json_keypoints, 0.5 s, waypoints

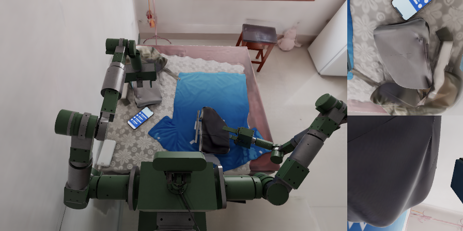R 336 -296 65, 45 85 -27, 8 27 96, 76. L 473 170 316, 18 2 -98, -11 99 0, 86. Camera -115 30 1073, 48 -2 -88, 0 -100 2
{"right": {"points": [281.7, -397.4, 97.8, 332.5, -308.4, 19.0, 339.7, -282.7, 111.1]}, "left": {"points": [451.7, 167.1, 434.2, 467.2, 222.3, 316.3, 478.3, 116.9, 316.0]}}

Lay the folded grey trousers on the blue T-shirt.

{"right": {"points": [286.7, -455.4, 140.8, 314.9, -386.4, 35.3, 334.6, -338.2, 115.3]}, "left": {"points": [547.6, 130.5, 346.8, 549.2, 191.0, 230.4, 579.2, 89.4, 226.3]}}
